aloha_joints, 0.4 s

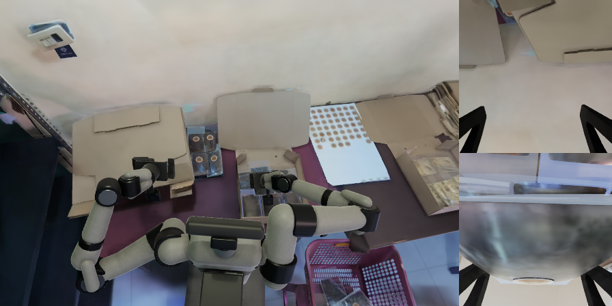R joints -50 67 -78 -125 -90 -18 -41, 386 -135 115, 52 12 -85, -20 98 2, 83. L joints 52 72 127 -141 6 -66 -67, 281 252 415, 79 -3 -61, 0 100 -4, 89. Camera -181 -17 1263, 51 3 -86, 7 -100 1
[0.900, 1.250, 2.218, -2.458, 0.113, -1.159, -1.176, 0.99, -0.873, 1.173, -1.364, -2.185, -1.570, -0.310, -0.709, 0.92]

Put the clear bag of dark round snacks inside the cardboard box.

[0.900, 1.250, 2.218, -2.458, 0.113, -1.159, -1.176, 1.00, -0.871, 1.215, -1.354, -2.154, -1.577, -0.299, -0.662, 0.89]
